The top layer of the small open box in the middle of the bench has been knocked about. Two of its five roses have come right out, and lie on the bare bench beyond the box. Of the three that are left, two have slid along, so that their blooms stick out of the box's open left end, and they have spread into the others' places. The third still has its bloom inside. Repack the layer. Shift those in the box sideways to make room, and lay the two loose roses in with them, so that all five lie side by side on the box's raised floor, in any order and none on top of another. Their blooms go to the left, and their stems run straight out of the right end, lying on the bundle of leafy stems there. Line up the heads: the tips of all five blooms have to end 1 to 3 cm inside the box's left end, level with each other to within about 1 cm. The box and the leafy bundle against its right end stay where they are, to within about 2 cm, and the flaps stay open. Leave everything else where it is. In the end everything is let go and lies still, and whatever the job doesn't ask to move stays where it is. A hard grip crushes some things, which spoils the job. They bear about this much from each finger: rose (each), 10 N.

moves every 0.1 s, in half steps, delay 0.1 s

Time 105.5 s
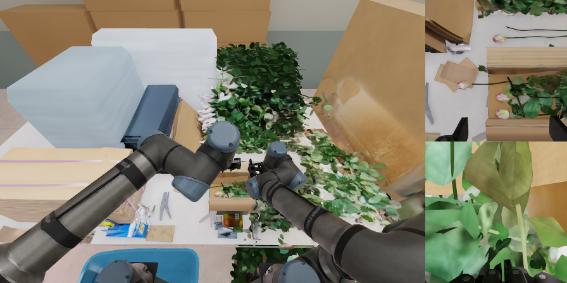C547 R568715365500600500502500600005 L508645348500594534600500500087

hold
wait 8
R536500508
R617498520
R699496524
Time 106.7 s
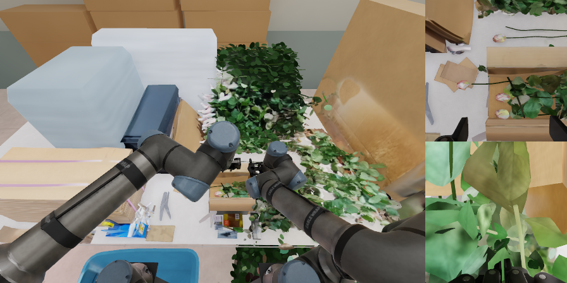C547 R570715366500600500502500600005 L508645348500594534600500500087

R721494519
R681494511
R622496504
R570496501
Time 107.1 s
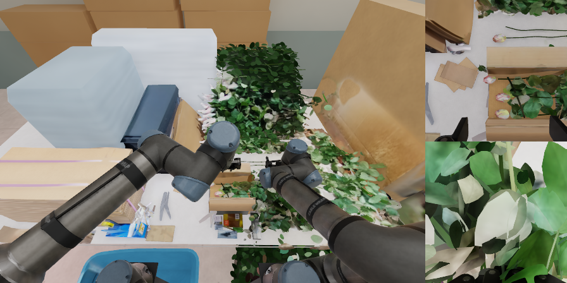C547 R593714368500600500502500600005 L508645348500594534600500500087

R534498500
R516498501
R508498502
R504498502
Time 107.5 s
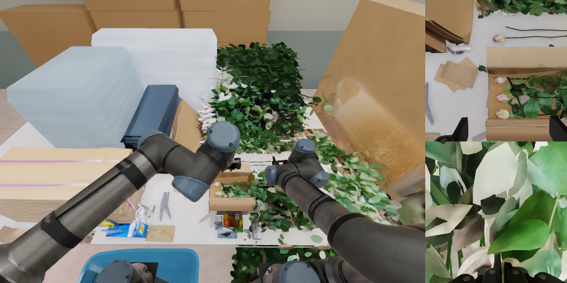C547 R598714368500600500502500600005 L508645348500594534600500500087

hold
hold
hold
hold
R498500500500500500514
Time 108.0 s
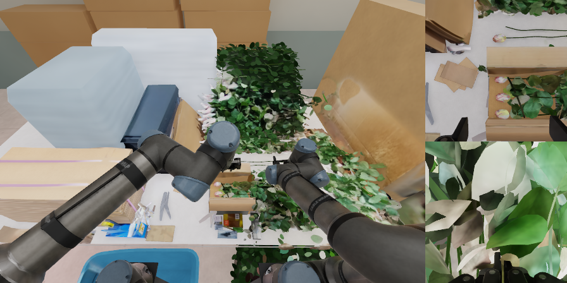C547 R598714369500600500502500600005 L508645348500594534600500500087

R498500500500500500507
R498500500500498500507
R498500500500498500507
R500500498500500500495
